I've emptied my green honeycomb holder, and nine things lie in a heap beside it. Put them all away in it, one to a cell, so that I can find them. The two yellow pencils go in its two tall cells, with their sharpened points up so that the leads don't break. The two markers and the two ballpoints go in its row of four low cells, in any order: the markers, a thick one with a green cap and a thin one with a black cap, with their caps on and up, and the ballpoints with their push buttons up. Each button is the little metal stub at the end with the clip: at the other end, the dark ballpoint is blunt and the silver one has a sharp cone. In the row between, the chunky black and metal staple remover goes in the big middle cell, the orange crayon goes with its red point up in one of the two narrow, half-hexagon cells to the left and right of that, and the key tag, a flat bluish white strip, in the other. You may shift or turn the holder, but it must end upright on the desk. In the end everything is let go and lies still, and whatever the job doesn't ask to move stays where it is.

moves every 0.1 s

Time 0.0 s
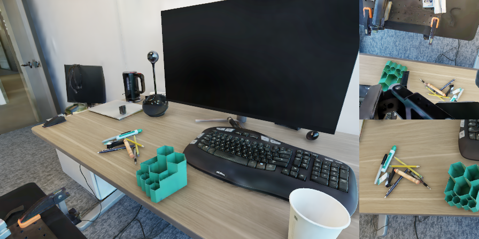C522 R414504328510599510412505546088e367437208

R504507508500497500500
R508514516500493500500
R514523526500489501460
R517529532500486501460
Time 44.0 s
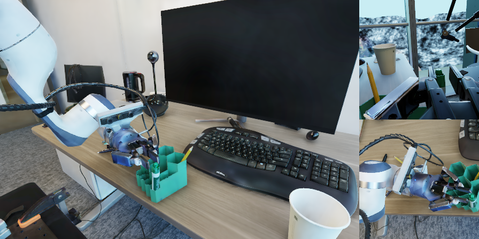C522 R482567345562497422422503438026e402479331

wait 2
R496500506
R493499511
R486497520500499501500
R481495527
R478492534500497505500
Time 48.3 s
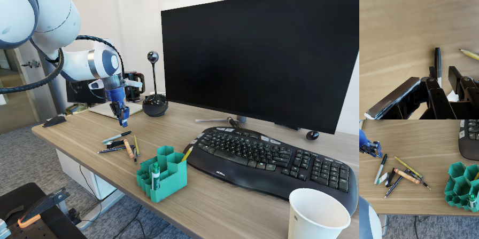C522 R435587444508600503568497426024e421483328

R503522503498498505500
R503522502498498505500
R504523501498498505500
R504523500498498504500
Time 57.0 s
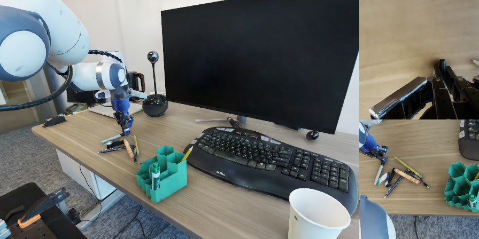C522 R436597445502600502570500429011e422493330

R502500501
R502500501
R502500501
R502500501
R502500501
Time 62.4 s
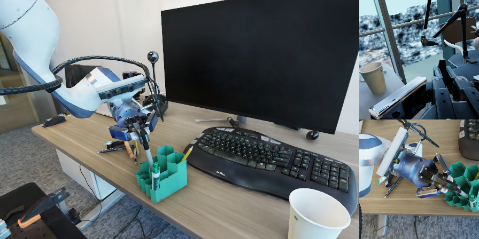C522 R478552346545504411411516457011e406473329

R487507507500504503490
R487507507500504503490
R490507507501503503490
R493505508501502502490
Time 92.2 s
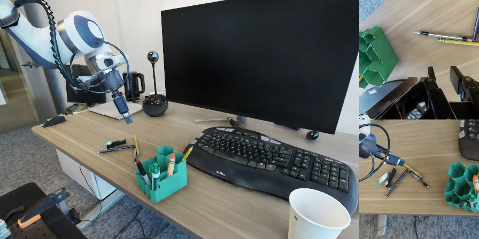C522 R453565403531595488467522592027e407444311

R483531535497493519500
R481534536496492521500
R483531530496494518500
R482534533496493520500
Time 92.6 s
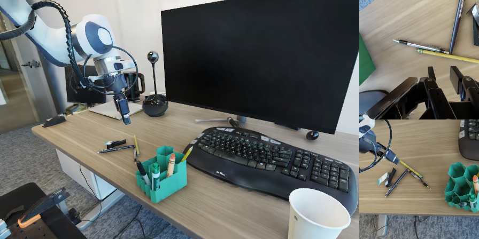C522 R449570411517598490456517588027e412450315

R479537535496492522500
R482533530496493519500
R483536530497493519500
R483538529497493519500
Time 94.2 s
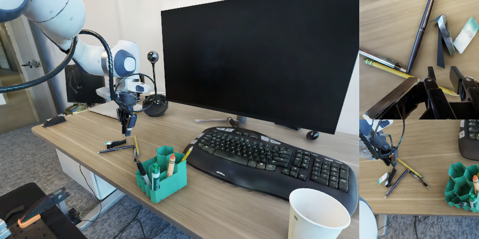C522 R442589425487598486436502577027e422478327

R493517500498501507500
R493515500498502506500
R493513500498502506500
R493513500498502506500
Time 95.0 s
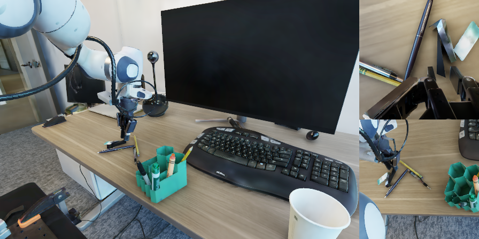C522 R440593424481597484437500578027e423483327

R501498504
R500496503
R500496501
R500498499
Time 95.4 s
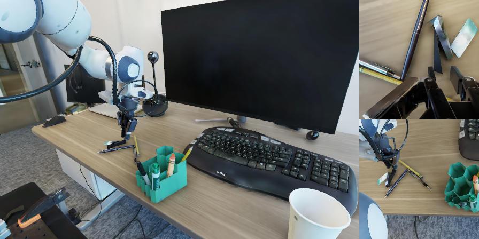C522 R440593426481597485438499578027e423484328

R500500498
R500500498
R500500498
R500500498
R500500498
R500500498
R500500498
R500500498
R500500498
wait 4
R500498499
R499498498
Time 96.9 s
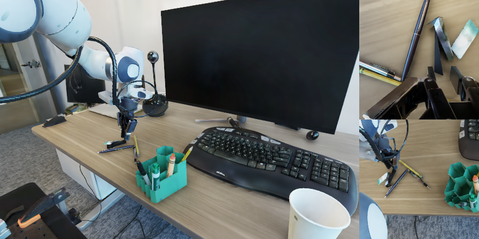C522 R440593425480597485438500578027e423484328

R499498498
hold
R500502500
R501505501
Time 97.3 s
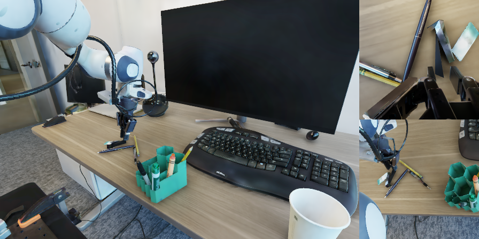C522 R439593424480597484437500578027e423483328

R501507501
R502508502
R502508503
R502508505
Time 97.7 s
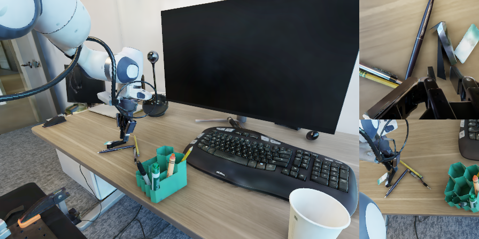C522 R439593423480597483437501578027e423483328

R502508505
R502509506
R502510506
R502511506
R502511507
R502511507
R502510507
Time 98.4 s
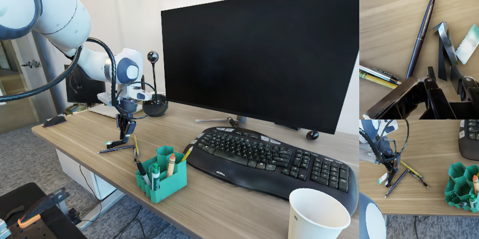C522 R439594423480597483437501578027e423483328

R502510507
R502510507
R502510507
R502509506
R502508504
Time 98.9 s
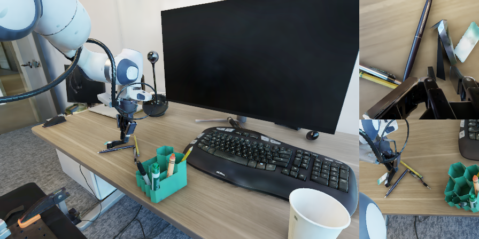C522 R439595424481597485437500578027e423483328

R502507503
R502507502
R502506502
R502506501
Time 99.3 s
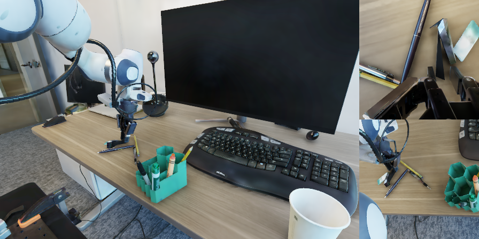C522 R439595425481597485437500578027e423484328

R502506501
R502505500
R502505500
R502502500
R503498501
R505498501
R506498501
R505499501
R503500500
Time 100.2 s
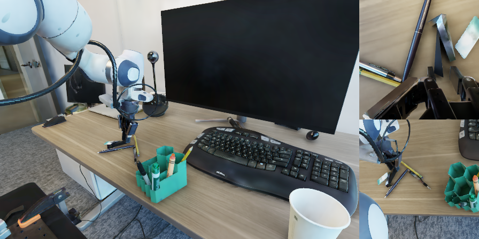C522 R440596425481597485438500578027e423485328

R501499501
R501498502
R501497503
R500498503
R500498502
R499498502
R499498502
R499498502
R499498502
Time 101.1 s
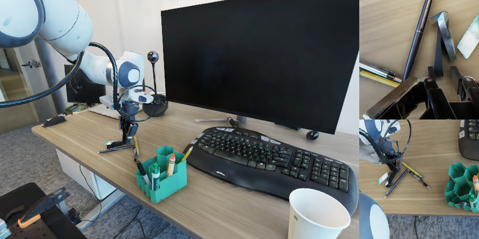C522 R441597425481597485438500578027e423486328

R499498502
R499498501
R499498500
R499498499
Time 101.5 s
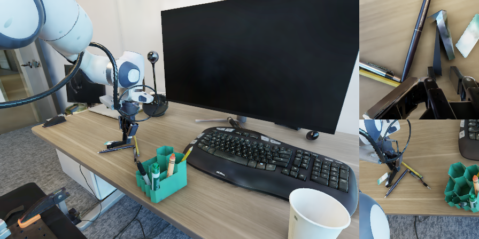C522 R441597425482597485438500578027e423486328

R500498499
R499498499
R499498499
R499498499
R499498499
R499498499
R500498499
R500498500
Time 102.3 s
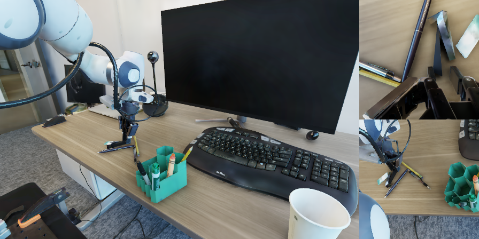C522 R440597425481597485437500578027e423486328

hold
hold
hold
hold
hold
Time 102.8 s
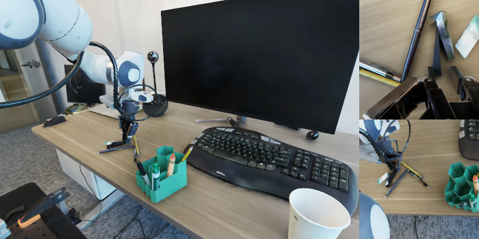C522 R440597425481597485437500578027e423486328

R500500499500500500473
R500500499500500500473
R500500499500500500476
R500500499500500500484
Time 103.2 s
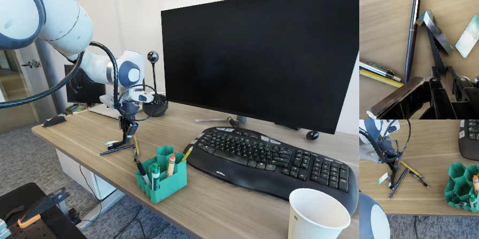C522 R440596425481597485438500578017e423486328

R500500499500500500484
R500500499500500500484
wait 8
R500494499
R500488499
R501477497500500498490
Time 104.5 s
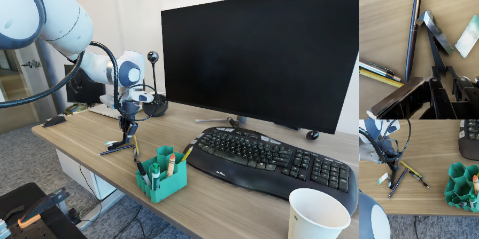C522 R441596425481597485438500578017e423485328

R503466494500501496490
R508457485501503491490
R513453476502505485490
R520452467504508479490
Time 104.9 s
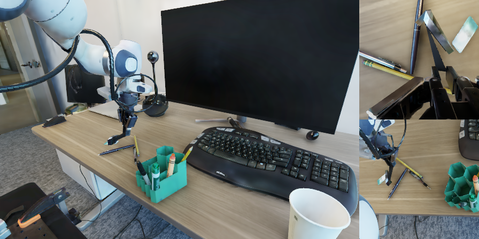C522 R443587424487598488439502579017e422475325

R522452458504510475490
R522452452505511473490
R521452449506512472490
R521452448507512472490
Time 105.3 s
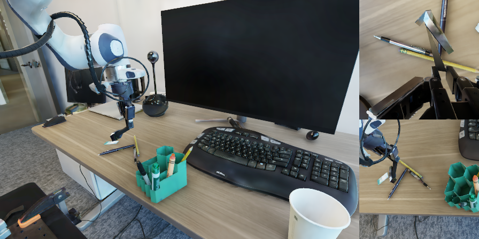C522 R450575415511599492447512584017e416455318

R520453448507512473490
R520456448508512474490
R520459449509511474490
R520464450509510475490
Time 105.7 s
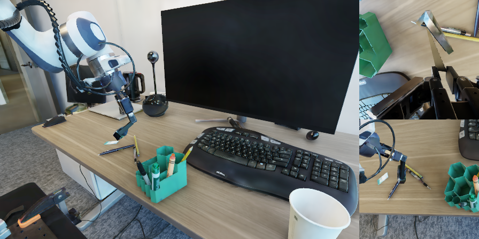C522 R458564402538592494461521590017e407441309

R519469452509510477490
R513476463508508483490
R513478466509507483490
R516477466509507482490
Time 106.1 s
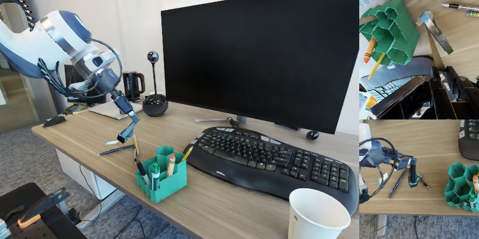C522 R465559390556583495473524593017e402435302

R513479473509506485490
R514479470509506484490
R516476468509506483490
R513478472507506485490
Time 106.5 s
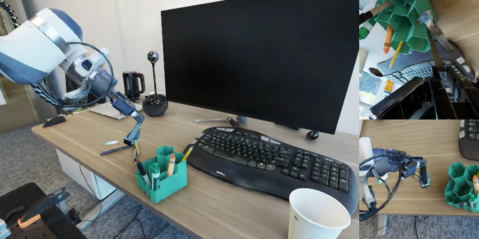C522 R470555382567574496481523595017e400432298

R514478468507507483490
R516478466508507481490
R514480472507506484490
R515485471507506484490
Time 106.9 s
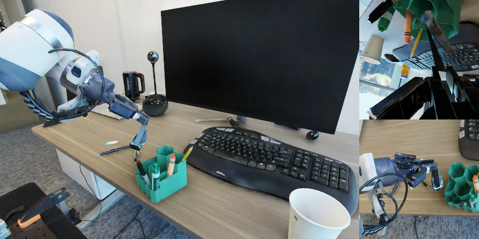C522 R476552371580560494492521597017e398430295

R515488472507506484490
R515489474507505484490
R512494478507504485490
R510497483506503487490
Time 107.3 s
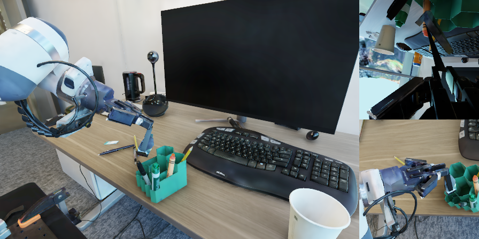C522 R480551362587548491500518598017e397430295

R509499488506503489490
R508501493505502490490
R507500497504502491490
R506501500504501492490
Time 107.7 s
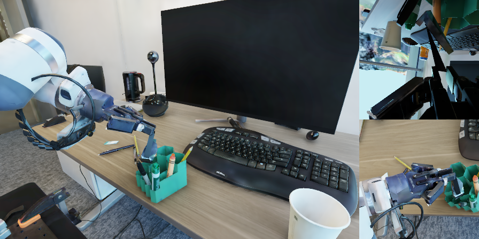C522 R482553358590542490504515599017e396431297

R505502502504501493490
R505503503503500493490
R505503504503500493490
R504501506503500494490
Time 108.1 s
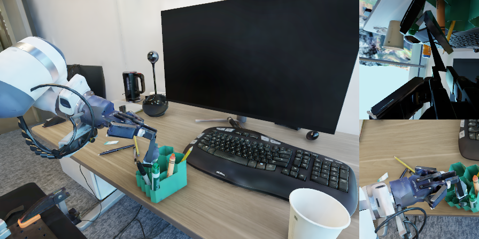C522 R483555356592538488507514599016e395433299

R503498508503499496490
R503496510503499497490
R503494510503499497490
R504494510503499497490
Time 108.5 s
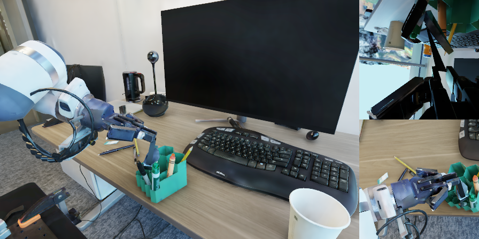C522 R483556355592538488507513599016e395434301

R504494510503499497490
R503495509502499497490
R502497506
R501499503
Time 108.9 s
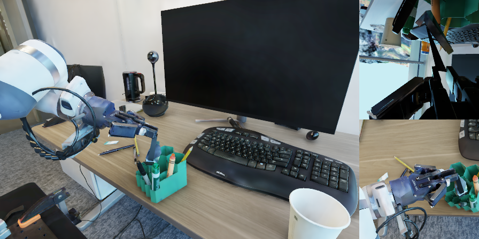C522 R483554358593536490506511599016e394434301

hold
hold
hold
hold
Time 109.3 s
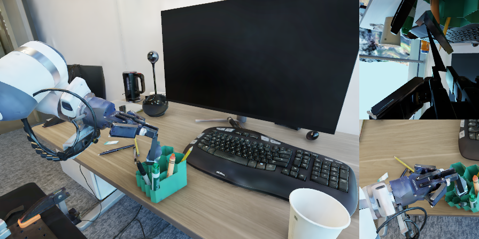C522 R483554358593535490506511599016e394435302

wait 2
R500499500501503500490
R499500501502506499490
R499500501504511497490
R497503500506516496490
R496506501507520495490
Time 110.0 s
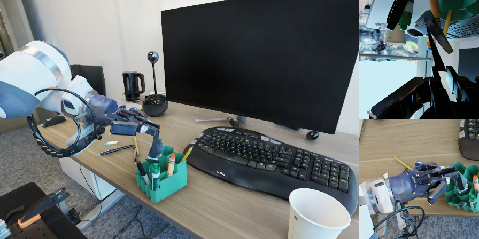C522 R484553358593532483516506599016e393436304

R495508503507522494490
R495509504508523494490
R496510504508523494490
R496510504508523494490
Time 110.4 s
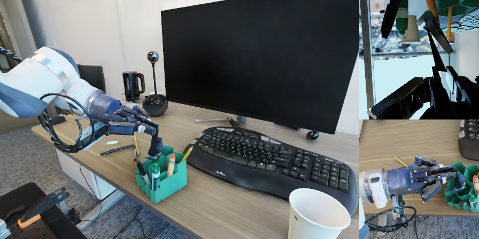C522 R483553359590528466536496593016e391442311

R497510503508523494490
R498510502506520496490
R498511502505517497490
R498510501504512499490e498519515
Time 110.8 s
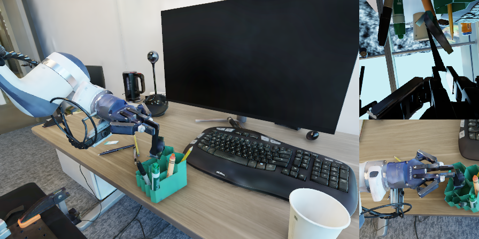C522 R483553359585524454550488586016e390449316

R497509500502508501490e498513510
R497507499501505502490
R496505498501504502490
R496504498500504502490
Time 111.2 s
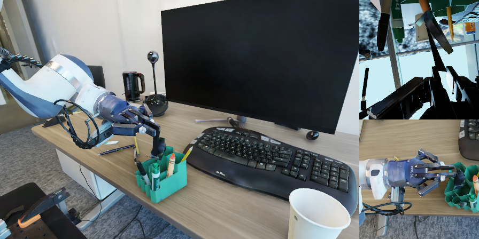C522 R483554360584525451553486584016e389451318

R496504498500503502490
R497503499500502502490
R498502499
hold
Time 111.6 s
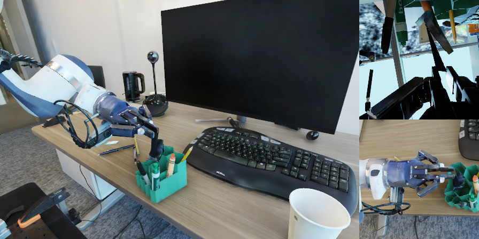C522 R482555359582526450555486582016e389452318

hold
hold
hold
hold
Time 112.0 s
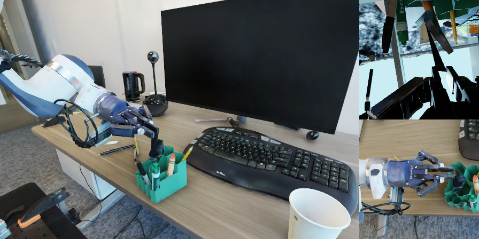C522 R482555359582526449555487583016e389452318

hold
R500503501
R500506501
R501511501
R501515502
R501518502
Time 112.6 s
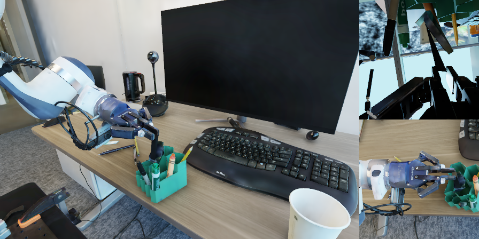C522 R483557359582525449555488583016e389453319

R501520503e493516510
R501522504e493517510
R502522505
R502522505
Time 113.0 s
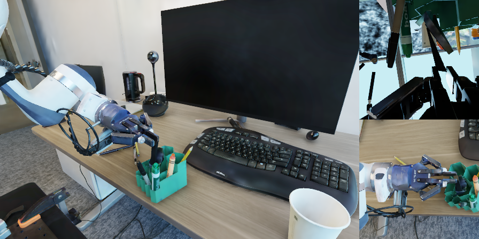C522 R482561359582525448556488582016e387457322

R503522504
R503522504
R503522504e493517509
R503518504503500500490e492515507
